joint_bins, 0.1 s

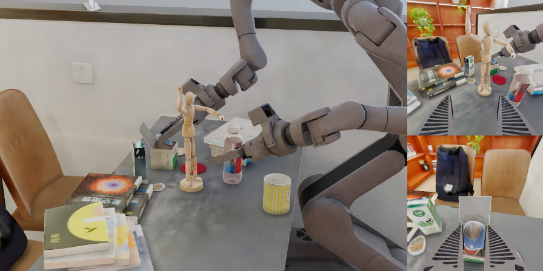R joints 57 1 -149 -117 154 54 -49, 586 -13 109, 77 0 -64, 0 -100 0, 48. L joints 103 34 -49 -131 -32 26 -54, 373 315 185, 66 -56 -50, -64 -77 1, 99. Camera 363 1788 845, 5 -92 -38, -100 -5 0

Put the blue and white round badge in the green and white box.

126 129 127 130 128 129 129 90 128 128 128 128 128 128 128 212
